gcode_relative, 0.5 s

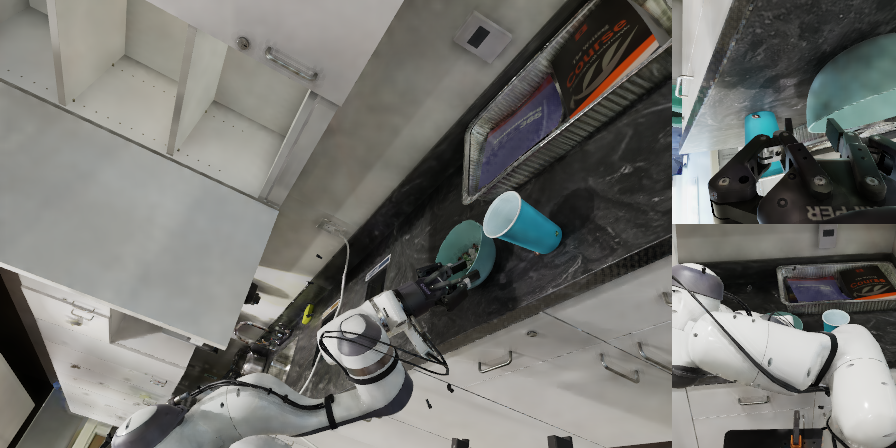R 548 72 73, 61 -50 -61, 74 64 21, 43. Camera 73 -539 541, 57 80 -21, 24 -40 -88

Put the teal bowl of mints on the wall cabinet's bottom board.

G91 G1 X5.7 Y-4.3 Z-6.2 A0.0 B0.0 C0.0 S43.7
